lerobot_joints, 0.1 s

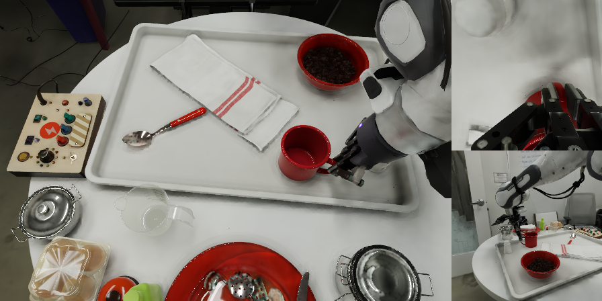R joints 25 71 -14 -45 4 107 134, 734 203 59, -8 -19 -98, 90 -43 1, 12. Camera 952 -8 557, -45 1 -89, 1 100 0
{"j1.pos": 24.7, "j2.pos": 71.5, "j3.pos": -14.1, "j4.pos": -44.5, "j5.pos": 4.5, "j6.pos": 107.1, "j7.pos": 133.8, "grip.pos": 15}

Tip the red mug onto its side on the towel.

{"j1.pos": 24.5, "j2.pos": 71.7, "j3.pos": -14.2, "j4.pos": -44.3, "j5.pos": 4.7, "j6.pos": 106.5, "j7.pos": 133.4, "grip.pos": 0}
